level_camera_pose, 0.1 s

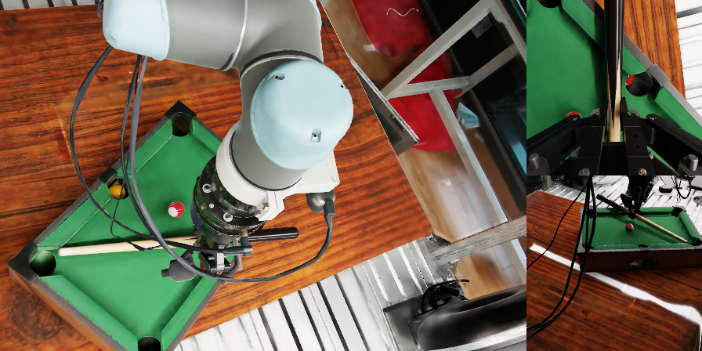R 187 672 224, 7 100 2, 19 1 -98, 15. Camera 762, 35 83 42, 92 -39 0
R547668306507600502519501402015

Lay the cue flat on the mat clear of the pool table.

R547660306502600500519500402000
